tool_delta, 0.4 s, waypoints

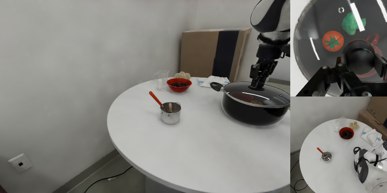R 473 261 564, 0 100 1, -91 0 -42, 46. Camera 412, -3 46 89, 100 6 0

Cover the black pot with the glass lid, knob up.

R498498503500500500460
